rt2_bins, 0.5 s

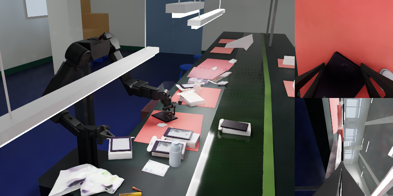R 297 -342 39, 100 -1 1, -1 -1 100, 0. L 528 101 20, 35 4 -93, 8 -100 -1, 91. Camera 1007 -1658 821, -33 88 -34, 94 35 0

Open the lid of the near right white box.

0 126 105 129 128 127 181 255 116 124 128 129 127 125 26
